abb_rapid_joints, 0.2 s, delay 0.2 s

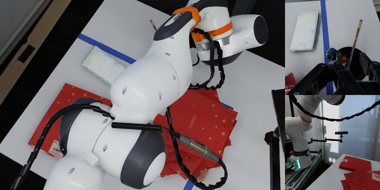R joints -16 43 -18 -78 58 107 64, 716 -202 202, 32 60 -74, 88 -47 0, 37. Camera 50 -183 1251, 40 5 -91, 12 -99 0
MoveAbsJ [-15.7,43.0,-17.6,-78.1,57.8,106.7,64.0], vmax, fine, tool0;
g_MoveTo 36.9;

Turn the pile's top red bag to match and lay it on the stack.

MoveAbsJ [-13.0,34.9,-21.3,-85.0,41.8,101.3,51.0], vmax, fine, tool0;
g_MoveTo 42.9;
